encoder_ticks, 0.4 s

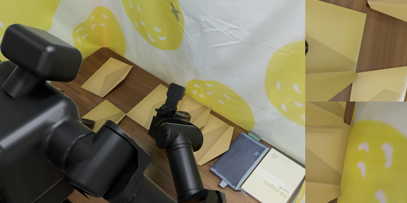R joints -18 -41 42 -117 -71 36 -49, 498 -117 22, 72 15 -67, 21 -98 0, 0. L joints 46 47 -22 -147 47 14 46, 253 125 22, 71 -17 -68, -3 -97 22, 0. Camera -218 -544 1056, 51 41 -76, 63 -78 0
1840,1578,2524,714,1243,2459,1492,0,2575,2586,1794,371,2579,2203,2574,0

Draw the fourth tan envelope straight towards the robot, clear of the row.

1847,1578,2528,719,1250,2453,1498,0,2577,2584,1790,383,2575,2198,2568,0
